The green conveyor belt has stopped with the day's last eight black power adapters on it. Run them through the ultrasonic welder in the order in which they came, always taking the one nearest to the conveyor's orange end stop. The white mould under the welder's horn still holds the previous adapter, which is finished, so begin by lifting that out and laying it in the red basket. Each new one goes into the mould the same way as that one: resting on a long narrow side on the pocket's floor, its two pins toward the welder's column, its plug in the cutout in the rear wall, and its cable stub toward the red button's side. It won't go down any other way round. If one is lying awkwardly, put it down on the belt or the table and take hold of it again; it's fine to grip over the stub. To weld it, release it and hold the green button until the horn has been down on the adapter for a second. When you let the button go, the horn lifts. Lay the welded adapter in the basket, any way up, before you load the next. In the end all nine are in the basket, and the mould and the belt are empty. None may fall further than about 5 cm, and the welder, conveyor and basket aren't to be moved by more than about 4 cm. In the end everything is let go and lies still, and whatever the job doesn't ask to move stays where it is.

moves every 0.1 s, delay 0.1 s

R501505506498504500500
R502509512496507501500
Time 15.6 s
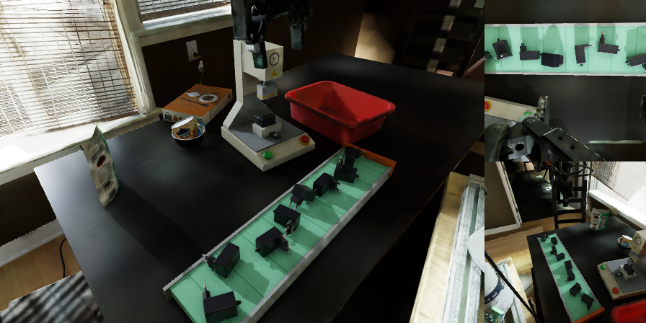C536 R514536360514599497429509430088e612446316

R505521529491517501474
R507531542486526503474
R509539554482533503477
R511544560481536504487
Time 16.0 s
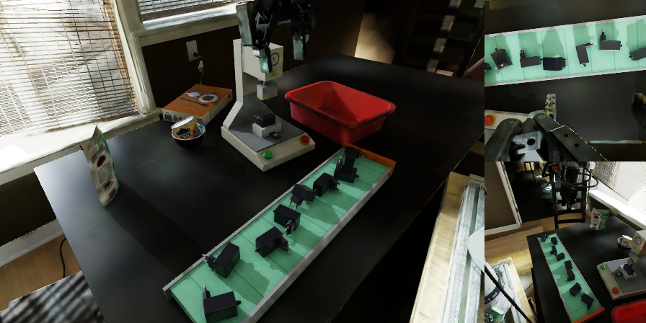C536 R517542370511598485417501444067e609446320

R512545561481537504500
R512544561481538504500
R514543560482537503500
R515542562482536503500
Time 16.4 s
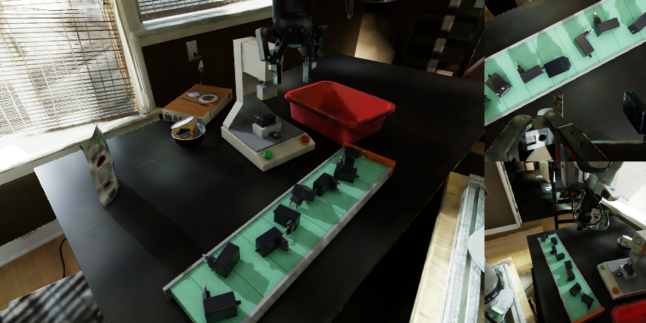C536 R525557389498593464403490479062e602448332

R517545563483535503500
R519547564484534503500
R522551564485532503500
R524553564485531503500
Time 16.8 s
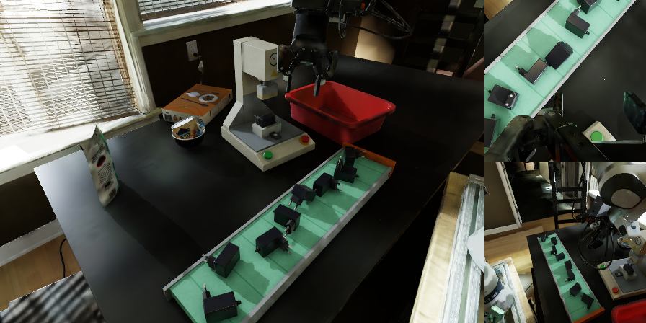C536 R535573409479585452403487520062e596454349

R523555565486529503500
R523557567487528504500
R517557570487527504500
R512557572486527505500
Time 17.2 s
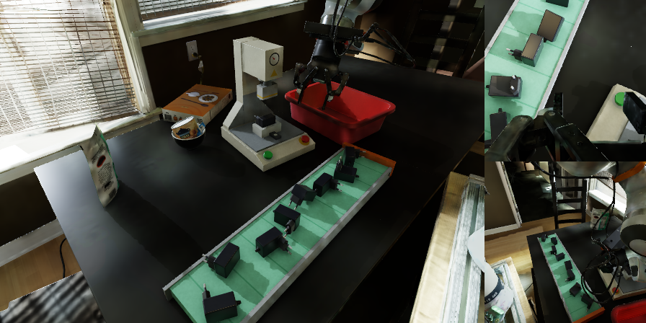C536 R544588425464579451412489547062e593464365

R496550575486527505500
R483544578485527505500
R462530575485525504500
R447519571486523504500
